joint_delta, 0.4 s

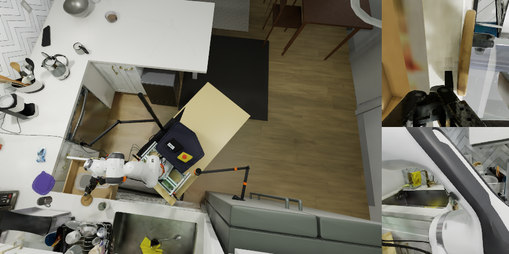R joints -51 21 2 -131 108 110 -67, 534 -304 19, 94 27 -19, 16 11 98, 50. Camera -145 292 1781, -21 -19 -96, -68 74 0

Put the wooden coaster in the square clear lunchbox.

R504529500531479499507460
